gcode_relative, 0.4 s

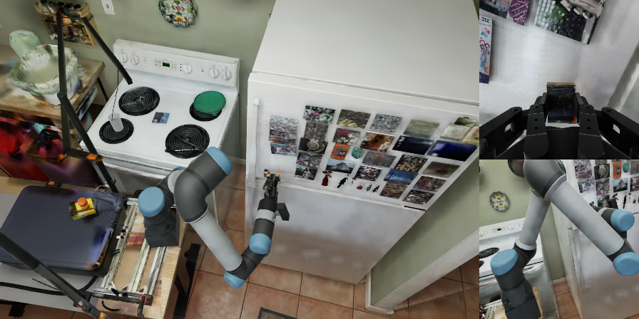R 514 10 307, 29 96 0, 31 -10 -94, 31. Camera 326 -713 1481, 4 58 -81, 100 -6 0

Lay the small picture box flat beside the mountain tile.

G91 G1 X-121.5 Y-38.6 Z9.1 A1.8 B11.5 C-3.2 S19.9
